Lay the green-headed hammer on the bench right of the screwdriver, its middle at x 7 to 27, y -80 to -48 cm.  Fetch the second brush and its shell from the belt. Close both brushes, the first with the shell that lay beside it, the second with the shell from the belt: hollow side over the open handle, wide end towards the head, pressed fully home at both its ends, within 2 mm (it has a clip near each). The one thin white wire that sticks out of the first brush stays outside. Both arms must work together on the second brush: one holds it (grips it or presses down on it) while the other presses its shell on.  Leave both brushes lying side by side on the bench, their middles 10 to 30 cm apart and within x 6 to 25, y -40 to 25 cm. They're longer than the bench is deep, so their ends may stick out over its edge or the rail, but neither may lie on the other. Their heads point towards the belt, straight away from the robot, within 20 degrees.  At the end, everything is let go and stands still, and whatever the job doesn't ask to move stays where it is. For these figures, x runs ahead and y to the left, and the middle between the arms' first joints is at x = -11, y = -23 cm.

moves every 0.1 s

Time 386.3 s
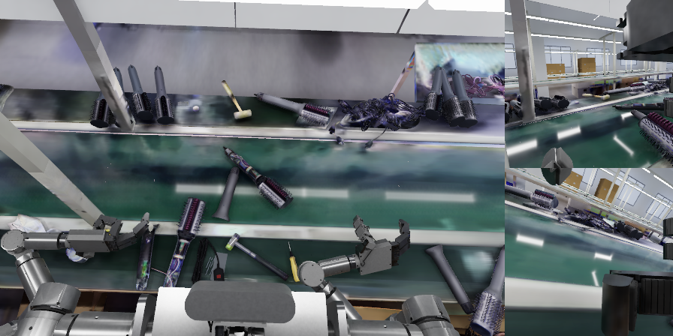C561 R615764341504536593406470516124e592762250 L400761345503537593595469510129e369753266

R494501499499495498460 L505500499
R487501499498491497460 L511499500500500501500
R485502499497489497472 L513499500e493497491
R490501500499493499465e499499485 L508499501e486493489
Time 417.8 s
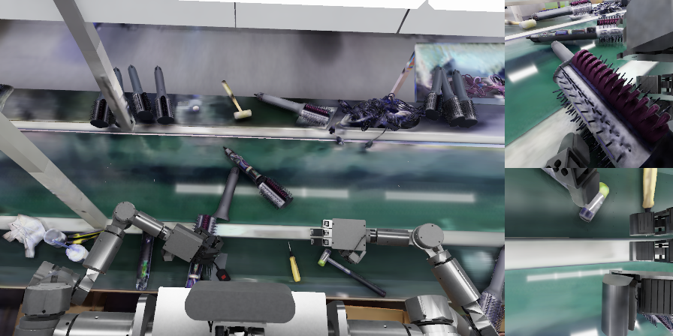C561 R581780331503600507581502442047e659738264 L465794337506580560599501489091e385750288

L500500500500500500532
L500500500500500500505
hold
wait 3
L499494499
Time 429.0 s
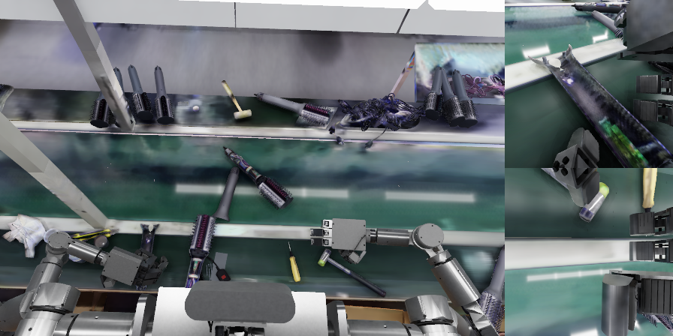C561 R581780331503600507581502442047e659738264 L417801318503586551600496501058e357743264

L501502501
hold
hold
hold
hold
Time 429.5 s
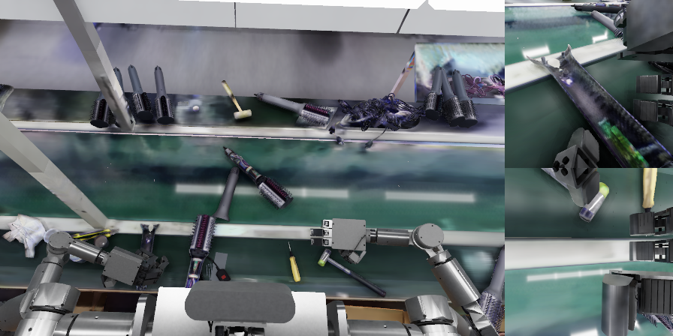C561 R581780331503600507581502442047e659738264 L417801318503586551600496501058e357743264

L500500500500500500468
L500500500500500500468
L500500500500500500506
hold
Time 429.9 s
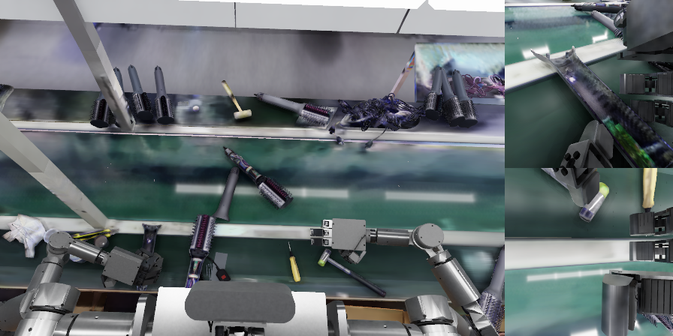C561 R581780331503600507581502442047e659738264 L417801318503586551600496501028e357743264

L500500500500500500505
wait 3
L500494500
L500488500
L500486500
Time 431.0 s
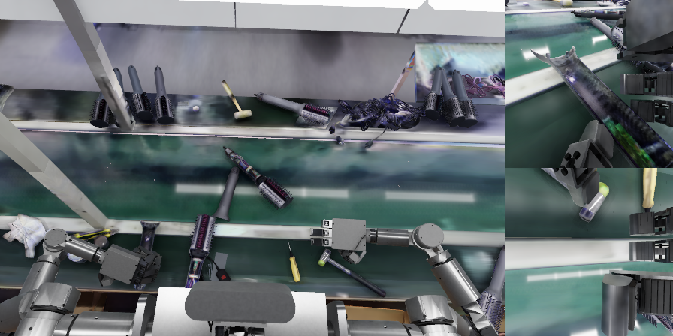C561 R581780331503600507581502442047e659738264 L418794318503586551600496501028e354741263

L500486501
L500486500
L500491500
L500497500
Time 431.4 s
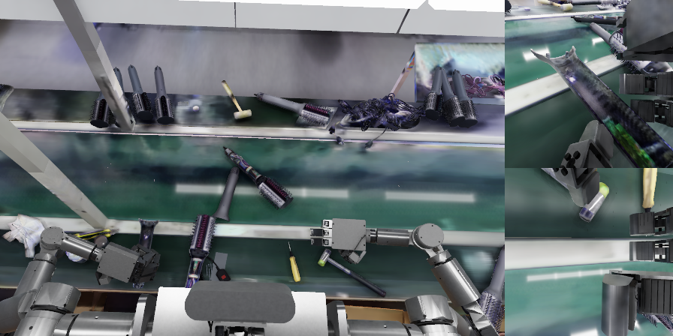C561 R581780331503600507581502442047e659738264 L418789318503586551600496501028e353739263

hold
hold
hold
R495497502500500500515 L502495500
R490494503500501501515 L505490501
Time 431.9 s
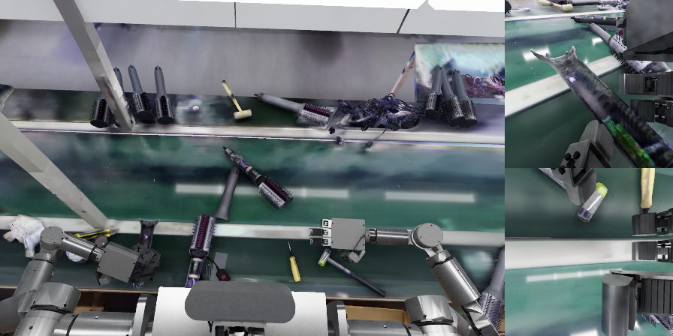C561 R580779332502600507581502442058e659738265 L418788318503586551600496501028e352739263

R488492503501501501507 L506488501
R489492502501501501500 L506488501
R489492503 L506487501
R489493503501501501500 L506488500
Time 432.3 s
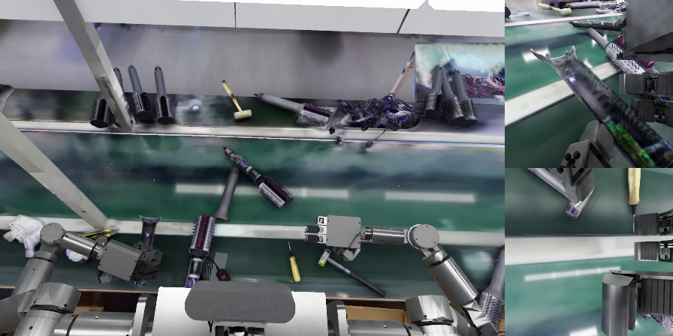C561 R575776333501600508580504441061e658738266 L421783318503586551600496501028e351738263

R488492503501502502500 L506488500
R489492503 L506488501
R489493503501501501500 L507489502499499499500
R489493503 L507490502499499498500
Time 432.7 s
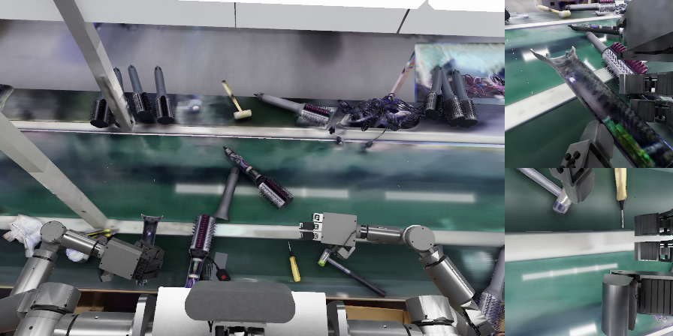C561 R570773334500600509579506439061e657739267 L423778318503587550600496502028e351737263

R489492502501501501500 L508489502499499498500
R489492503501501502500 L508490502498498498500
R488492503501501502500 L508490503498498498500
R488492503 L507489503498499498500
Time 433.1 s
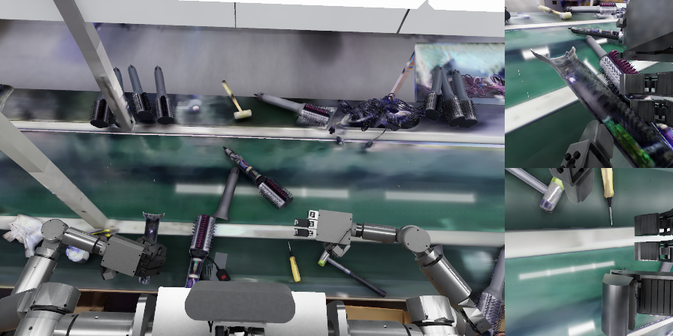C561 R565770335497600510578508438061e656740269 L426774320504588547600493504028e351738264

R489492503501502501500 L507489503499499497500
R489493503 L508490502499499497500
R489493503501501501500 L507493502498498498500
R489492503501501502500 L506494504498498497500
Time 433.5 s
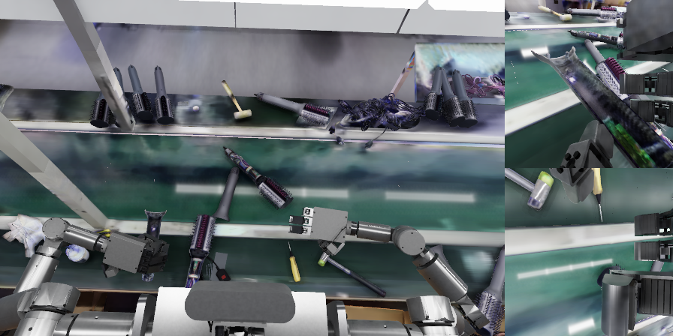C561 R561767337496599511576510436061e656740271 L430770321506589545599490507028e352739265

R489492503 L506495504498498497500
R489492503501501501500 L506495503497498497500
R489492503501502501500 L506495503497498496500
R488493502501501502500 L507495503497498496500
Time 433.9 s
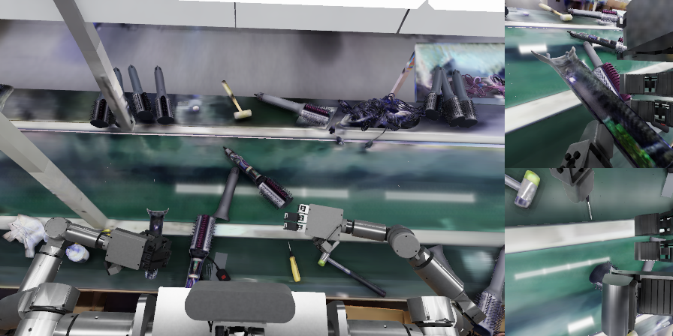C561 R556763338494599511575512435061e655740273 L432768322509590542598485510028e354740266

R489493503 L506495503497498497500
R489492503501501501500e501497509 L506495503498498497500
R489492504501502502500e501497507 L506496503498498497500
R490493504500502502500 L505497503497498497500
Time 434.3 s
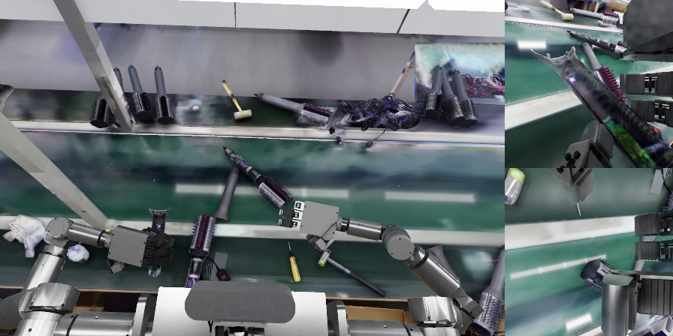C561 R551760339492599512573514434061e654740276 L435766323512592538597481514028e356741266

R489493503500502502500 L505497503497498497500
R488492503501502502500 L505497503497497497500
R488492503501502502500 L505497503497497496500
R489493504501502502500 L505497503498498496500
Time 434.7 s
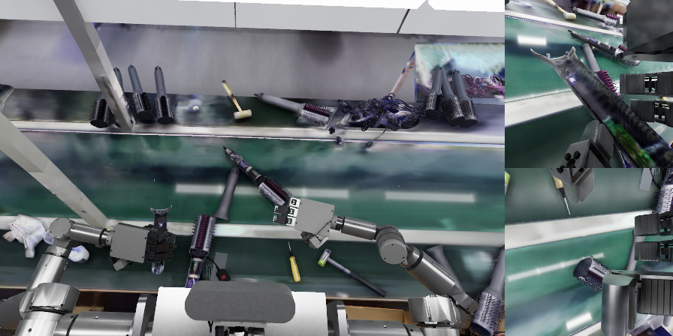C561 R546757340489599513571517431061e652741278 L437765324515592535596477518028e357743266

R488492504501501502500 L506497503498498497500
R489492503501501502500 L505497503497498497500
R489493503500502503500 L505498503497498497500
R489494504500503504500 L505498504497498497500
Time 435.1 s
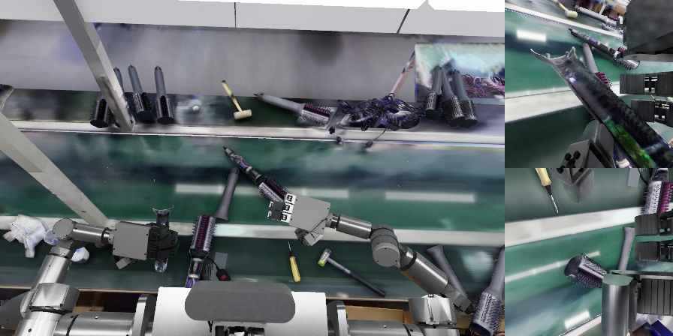C561 R541754342486598514568520430061e648744279 L439764326518593531594474522028e359745266

R488494504500503504500 L506497504497498496500
R488494504499503504500 L506497503497497496500
R488493504499503505500 L505497503497497496500
R488493504500503505500 L505497503497498496500
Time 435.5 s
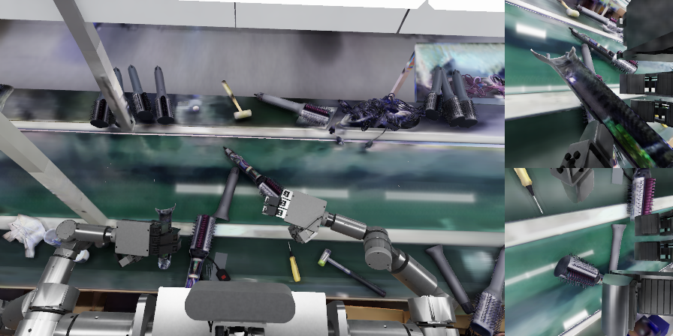C561 R536751344479597514564524427061e642748278 L441762327523593528591470527028e361746266

R488493503500503504500 L506497503497498496500
R493496502 L504498502
R493497503499502504500e494504498 L505498503497498497500
R490496504498504506500e489508494 L507497505496497495500
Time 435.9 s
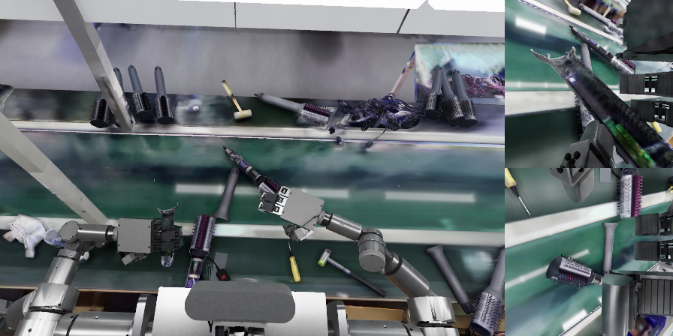C561 R532749345474596514559527424061e637752277 L444762328526593524589467531028e364748266

R488495504498505507500 L508496506496496495500
R488495504498504507500 L509495505495496495500
R490496503498503506500 L507496504496497495500
R491497504498504507500 L508496504496497494500
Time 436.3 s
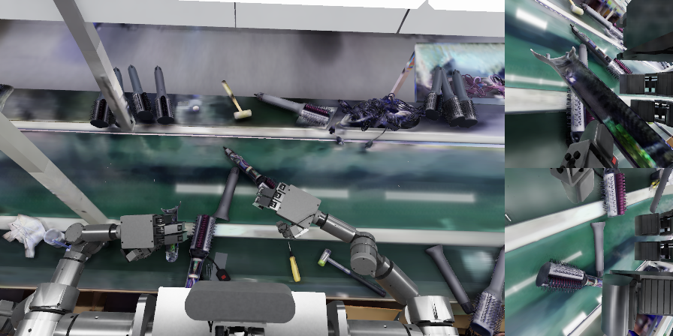C561 R528747347465593513552531420061e630756273 L447759330532592520584462538028e367750265

R490497504497505508500 L510495506494495493500
R489497504496505509500 L511495507493495493500
R492497504498504507500 L509496505495497495500
R493499503498504507500 L509496505496496494500
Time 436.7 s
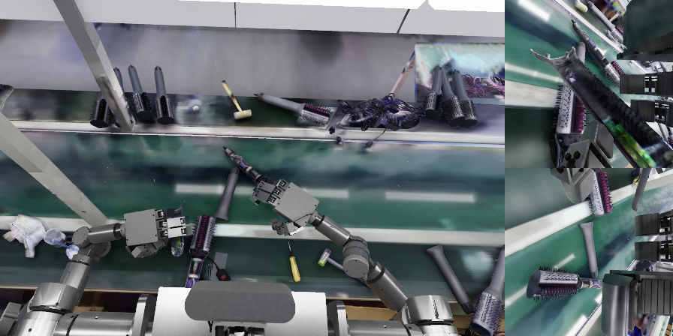C561 R524746349456589513542533416061e624759269 L451758333540591514578459547028e372753263

R492499503496505509500 L510495506495495493500e518510494
R493499504496505509500 L510495506494495493500
R494499503497504507500 L508496506495496495500
R494500502497504507500 L509495506495496494500
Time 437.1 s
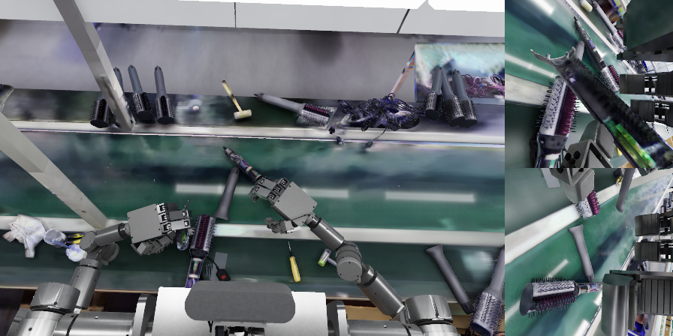C561 R521745350446583512532533411061e620761265 L455756336547588510570456556028e378756261

R495501503497505508500 L511495506494496493500
R495502504496505509500 L511495506493496492500
R496501503497504507500 L509495505495496494500
R496501503497504507500 L509496505496496495500
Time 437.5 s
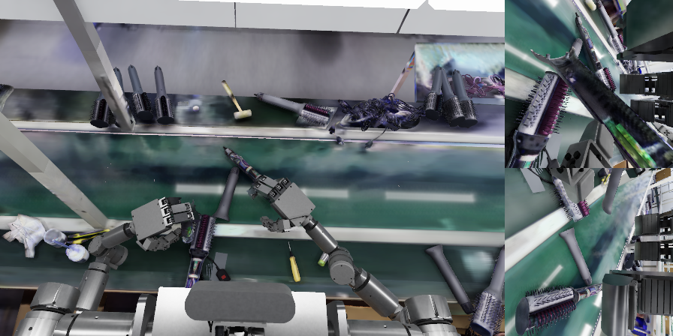C561 R519746352437577512522533408061e620761265 L459754338555584506562455564028e384758259

R495501503497505509500 L510495506494495493500e522507493
R495501503497505509500 L511494507494495492500e525507492
R496501503497504507500 L509496505495496494500
R496501503497504507500e488503492 L509496505495496495500
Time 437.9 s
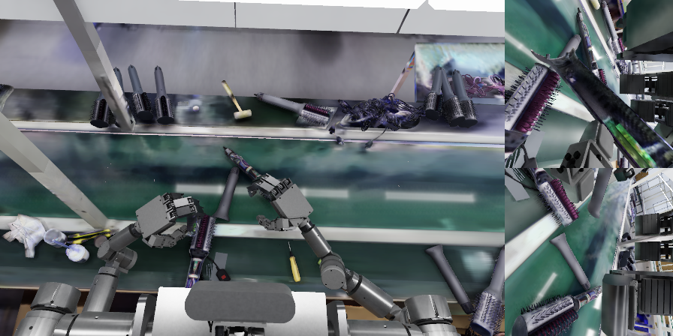C561 R517746353429569513512530405062e618761265 L464752340562578503553455571028e392760256

R495501503497504508500 L510495506494496494500
R495501503497505508500 L511494506494496492500
R496501503497504507500 L509496505495496494500
R496500503497504507500 L509496505495496495500
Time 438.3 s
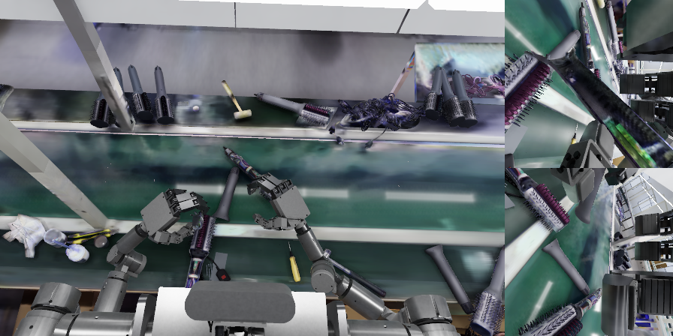C561 R515747354422561515502527404062e613762262 L468750343569573501545457578028e399761253

R495500503497505508500e482503491 L510495507494495493500
R494501503496505509500 L511494507494495492500e527501492
R496501503497504507500 L509496505495496494500e523500494
R496501503497504508500 L509496505495496494500
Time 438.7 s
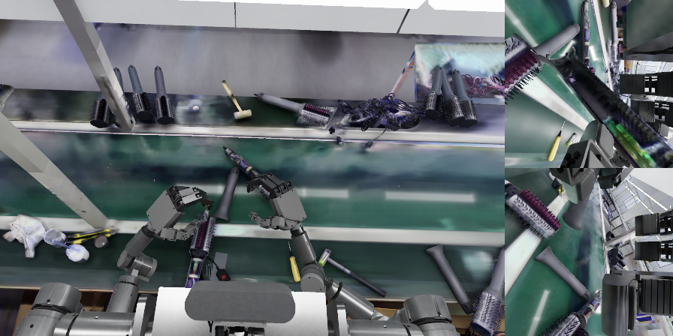C561 R513747356416552518493522403062e606763260 L472748345576565500535460584028e407761250

R495501503497505509500 L510495506494496493500
R495501503496505509500 L511494506494496493500
R496500503497504507500 L509495505495496495500
R498500501499502503500 L509496505495496494500
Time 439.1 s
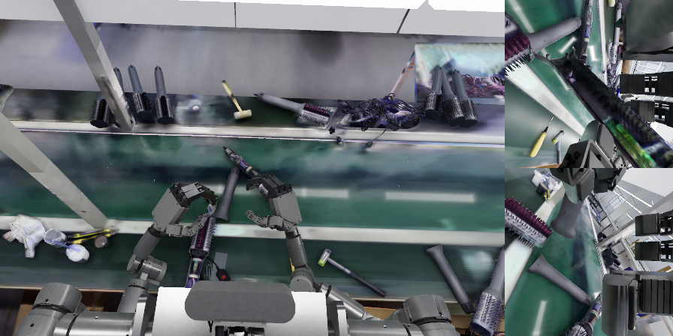C561 R512747357412543521485517403062e600763259 L476745348581558499527464589028e415760247

L510495506495496493500
L510494506494495493500
L509496505495496494500
L508496505495497495500
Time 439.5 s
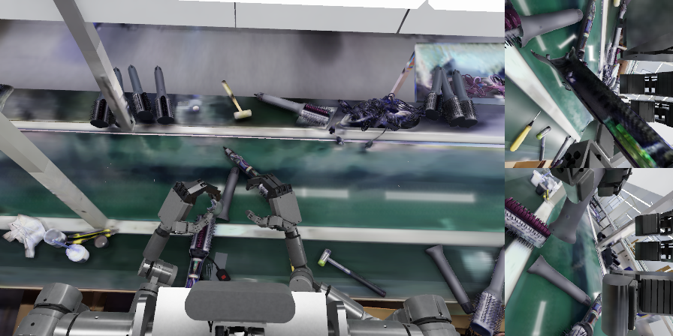C561 R512747357412543521485517403062e600763259 L480744350586551500518469593028e423758244

L507496505496497495500
L507496504496497495500
L506497503497497496500
L505498503497497496500
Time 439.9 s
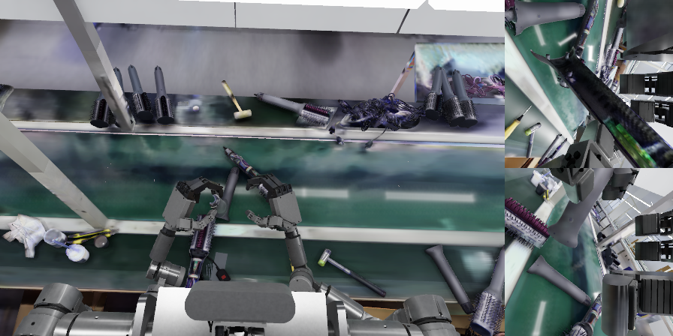C561 R512747357412543521485517403062e600763259 L483742352589545502512473596028e429756243

L505497503497498497500
L504498502498499498500
L503499502498499498500
L504498502498498497500
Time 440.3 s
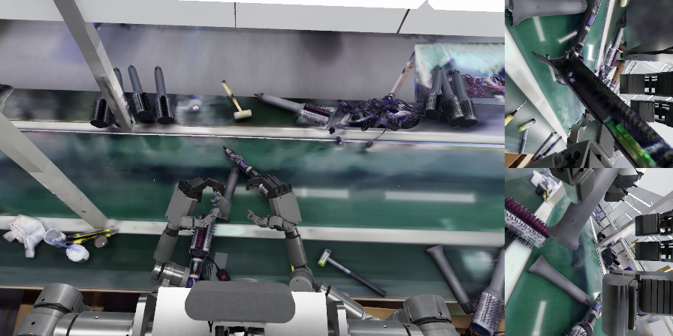C561 R512747357412543521485517403062e600763259 L485741353591542502509476597028e433755242

L504498502498498497500
L503498502
L502499502498499498500
L502499501
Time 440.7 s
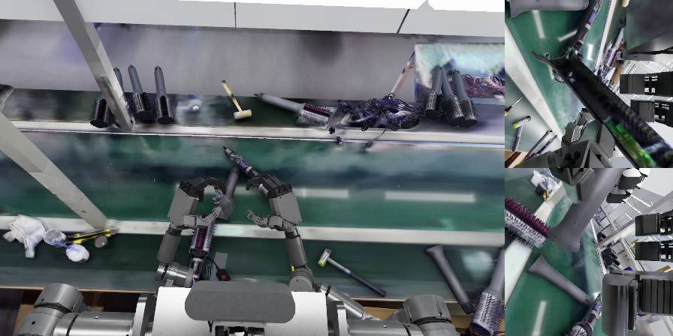C561 R512747357412543521485517403062e600763259 L486741353592539503506479597028e436753242

L503499501499499499500
L502499501499499499500e509495499
L502499501499499498500
L502499501
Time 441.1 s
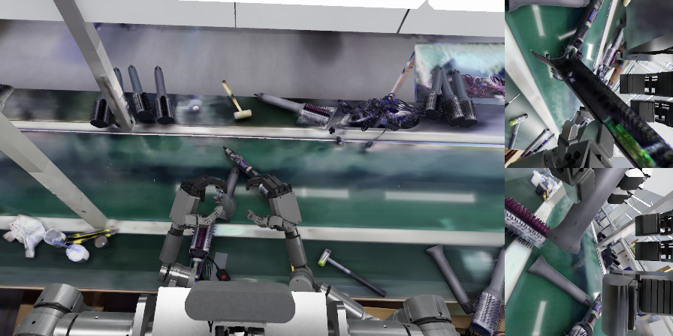C561 R512747357412543521485517403062e600763259 L487740354593537503505480598028e439751241

L502499501499499499500
L502499501498499499500
L502499501
L502499501499499498500
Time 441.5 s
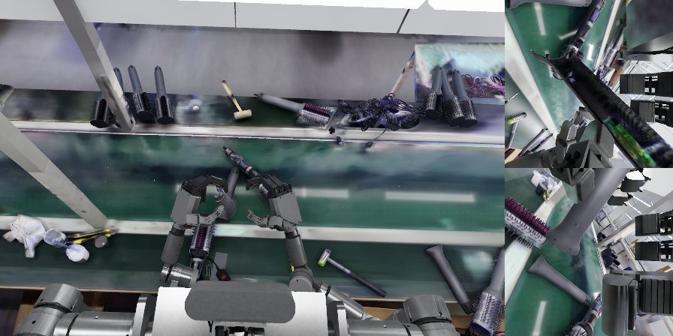C561 R512747357412543521485517403062e600763259 L488740354593536504503482598028e441750241

L502499501
L502498501499499499500
L502499501
L501500501
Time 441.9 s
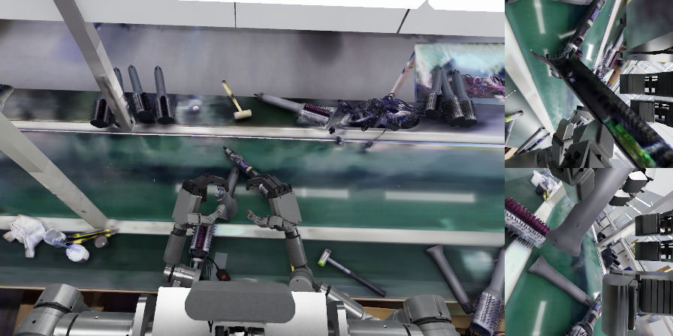C561 R512747357412543521485517403062e600763259 L488740355594535505501483599028e442749240

hold
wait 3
R494502500
R489504500501501499500
R487504500501502499500
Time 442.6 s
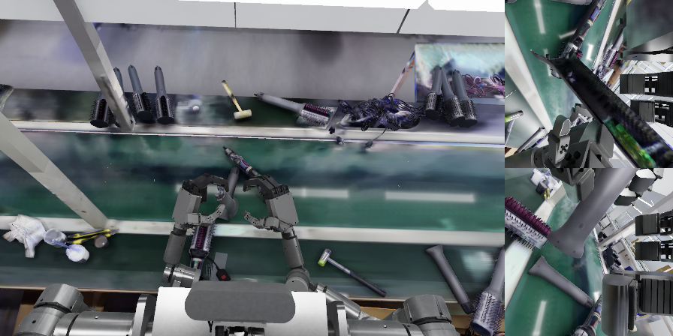C561 R509749356413544522484517403062e598763260 L488740355594535505501483599028e442749240

R487503500501502500500
R488503499502502500500
R489503499
R494502500
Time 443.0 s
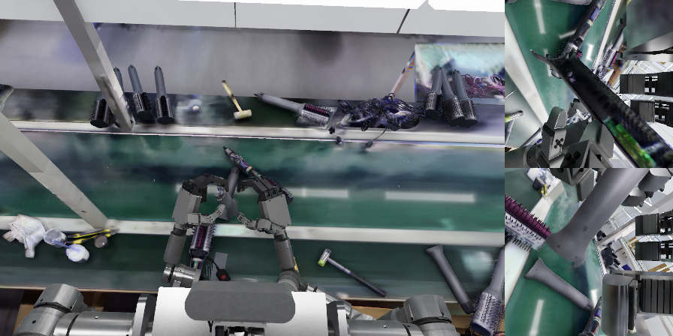C561 R504751356414544525482519403062e593762261 L488740355594535505501483599028e442749240

R495502501
R493502501500501499500e489498497
R493502501e488498497
R493502501
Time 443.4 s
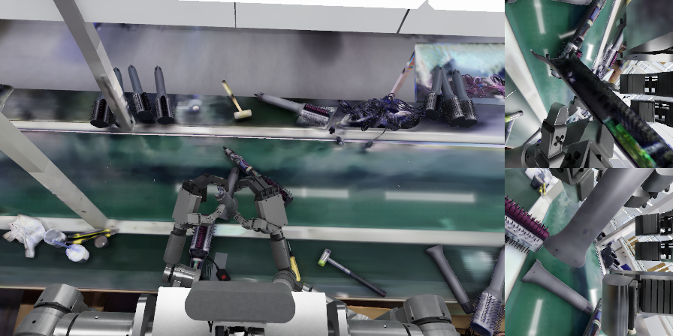C561 R501751357414544526481519404062e589762261 L488740355594535505501483599028e442749240

R494502501
R494502501501501500500
R495502501
R496501501
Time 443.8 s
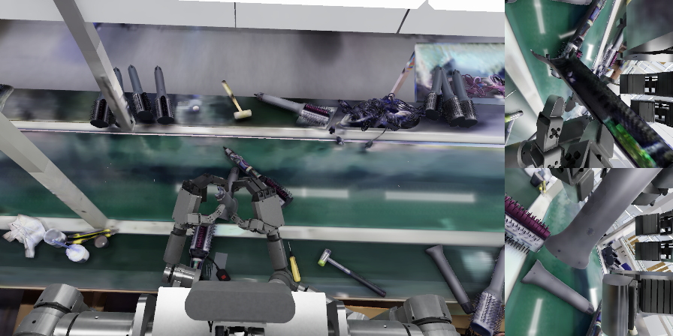C561 R499753357415545527480520404062e587761262 L488740355594535505501483599028e442749240

R497501500
R498501500
R497501501
R497501501
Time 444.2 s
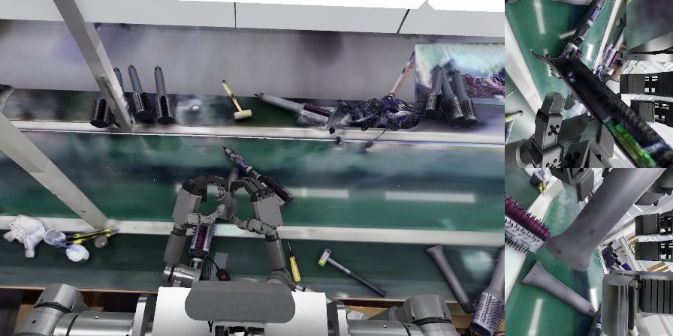C561 R498753357414544527480520404062e586761263 L488740355594535505501483599028e442749240

R497501501
R497501501
R498501501
R498501500
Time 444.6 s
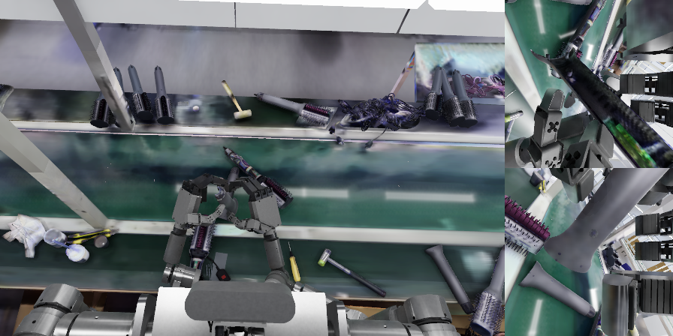C561 R496754358414544527480520404062e585760263 L488740355594535505501483599028e442749240

R498501500
R498501501
R498501501
R498501501
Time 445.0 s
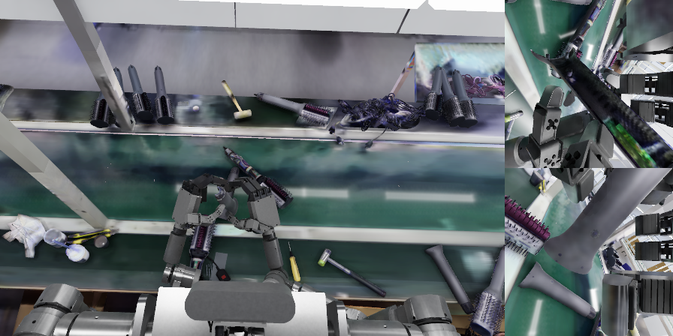C561 R496754358414544527480520404062e584760264 L488740355594535505501483599028e442749240

R498501501
R498501501
hold
R498500500
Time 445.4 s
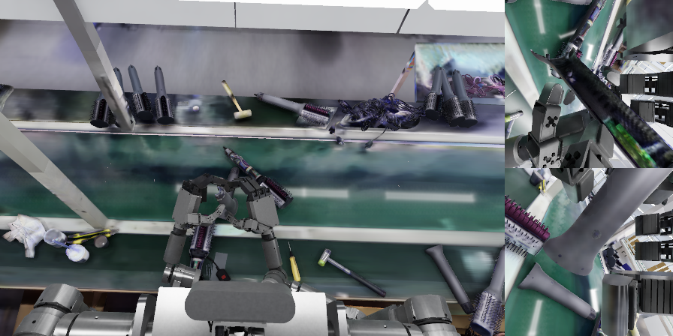C561 R495755358414544527480520404062e584760265 L488740355594535505501483599028e442749240

hold
hold
hold
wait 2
R500500500500500500465
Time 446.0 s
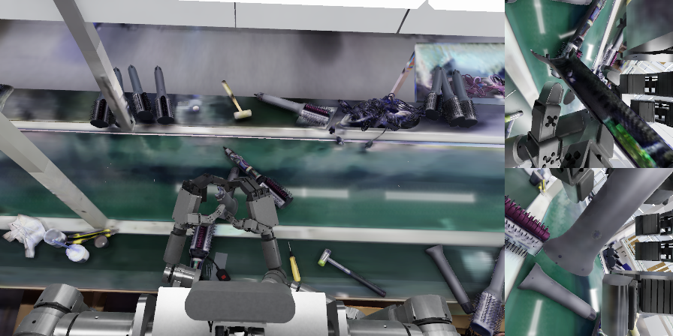C561 R494755358414544527480520404047e583759265 L488740355594535505501483599028e442749240

R500500500500500500465
hold
hold
hold
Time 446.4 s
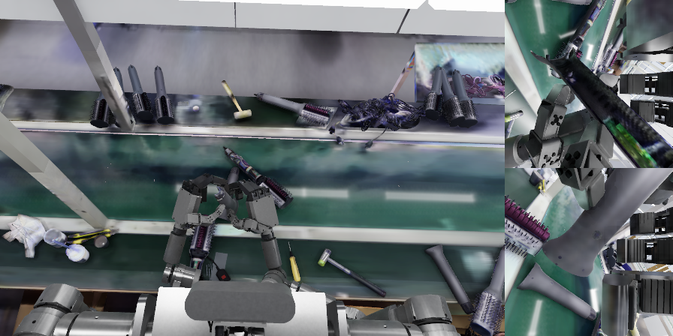C561 R494755358414544527480520404031e583759265 L488740355594535505501483599028e442749240

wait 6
L500500500500500499540
L500500500499500499540
L500500500500500500518
L500500500500500500506
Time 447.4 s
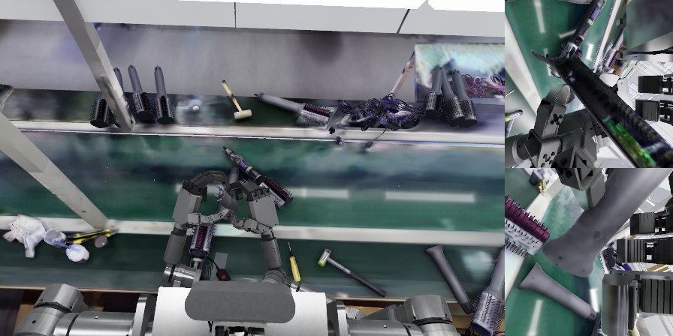C561 R494755358414544527480520404031e583759265 L489740355594534505501483599064e443749240

hold
hold
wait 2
L494498500
L488496499
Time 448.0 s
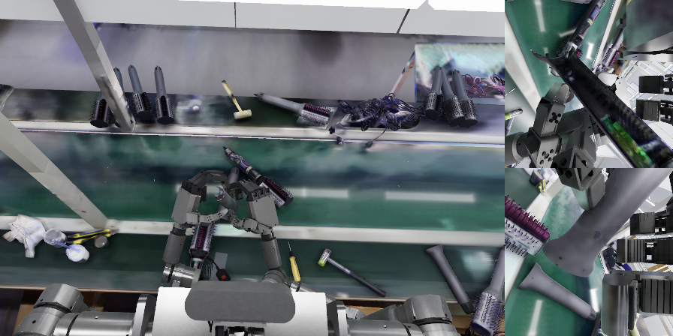C561 R494755358414544527480520404030e583759265 L487739355594534504502484599065e442750240

L487495499
L487496499
L487496499
L487496499
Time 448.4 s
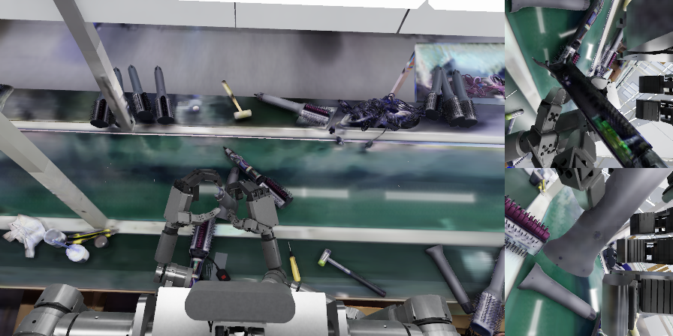C561 R494755358414544527480520404030e583759265 L482737354594534504502484599065e439751239

L487496499
L492497499
L491498499
L488499499500501501500
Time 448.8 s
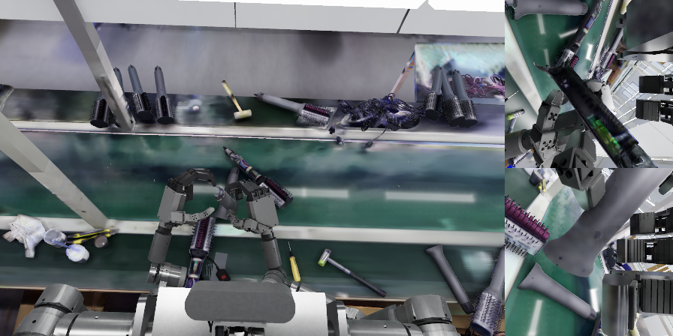C561 R494755358414544527480520404030e583759265 L477736354594534504502484599065e435753238

L486499498
L486499498499501501500
L486499498
L486499498499501501500
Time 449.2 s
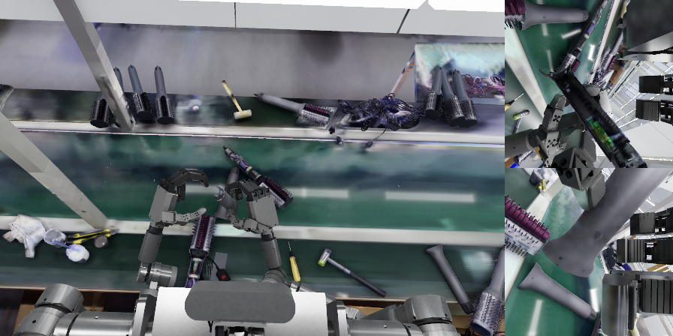C561 R494755358414544527480520404030e583759265 L471735353594535502504485599065e429755238

L487498498500502501500
L492499499
R498501498500498498500 L492502498499502501500
R497502495501497497500 L489505497498503502500
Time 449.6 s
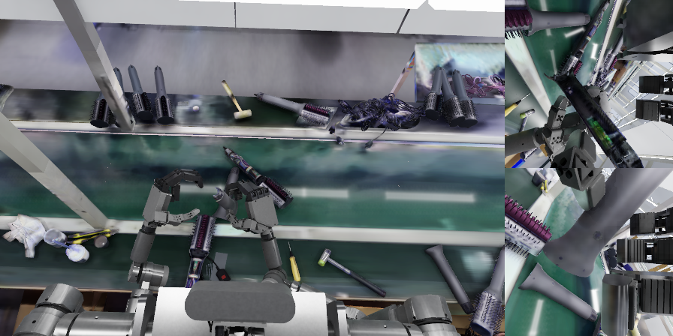C561 R494755357415546525482520404030e584760265 L467735352593536498507486599065e423757238

R496502493501497496500e503502494 L487506497498503503500
R496502493501496496500e503502493 L487505497499504502500
R496502493500496496500 L488505496499504502500
R495501493500497496500 L488505496499503502500e484503501
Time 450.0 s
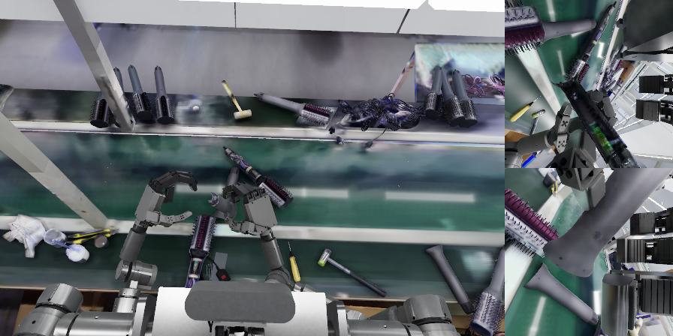C561 R492755355416551521489522403030e585760263 L461737351592539493513488598065e413759239

R495502493501496496500 L488506496499503502500e484502501
R497502496501498497500 L493504498
R498502496500498497500 L493504498499503502500
R497501494500497496500 L491506497498504502500
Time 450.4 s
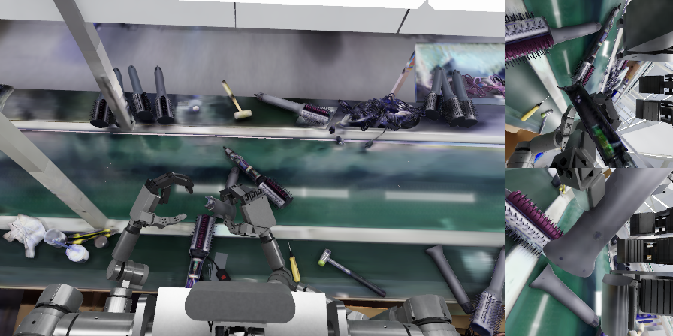C561 R490756353418555519494524403030e587761262 L457739350590541488518490598066e407760240

R496501494501496496500 L489508496498504503500e483501503
R495503494501496496500 L489508496498505503500
R495503494501496495500 L489509496498505503500
R496502494501496495500 L489508496498504502500
